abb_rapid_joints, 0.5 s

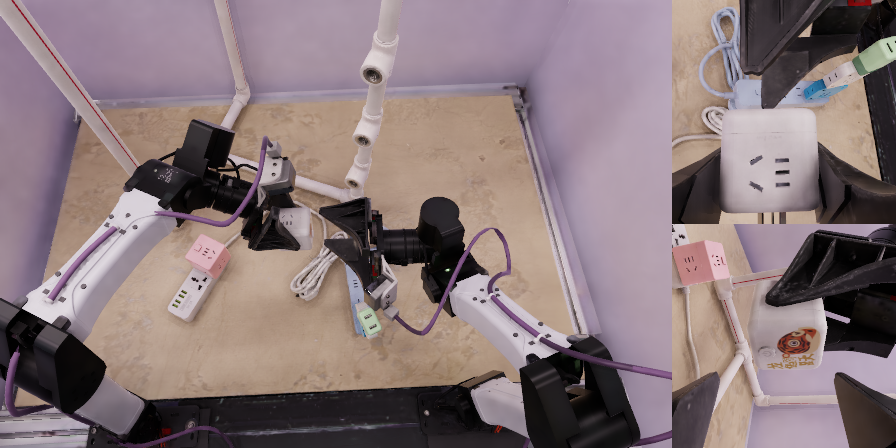R joints 19 78 35 31 -68 -88, 288 -51 219, 4 100 -8, 23 7 97, 85. L joints -27 100 90 -46 59 40, 294 4 225, -14 -89 -43, -98 6 20, 58. Camera -9 -49 909, 41 -2 -91, -5 -100 0
T_ROB_R: MoveAbsJ [18.9,78.1,35.5,30.9,-67.9,-88.2], vmax, fine, tool0;
T_ROB_R: g_MoveTo 84.8;
T_ROB_L: MoveAbsJ [-26.8,100.1,90.0,-46.3,59.2,40.2], vmax, fine, tool0;
T_ROB_L: g_MoveTo 57.8;

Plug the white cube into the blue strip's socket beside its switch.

T_ROB_R: MoveAbsJ [18.9,78.1,35.4,32.5,-68.0,-88.2], vmax, fine, tool0;
T_ROB_R: g_MoveTo 84.6;
T_ROB_L: MoveAbsJ [-26.8,100.1,90.0,-46.3,59.2,40.4], vmax, fine, tool0;
T_ROB_L: g_MoveTo 43.5;
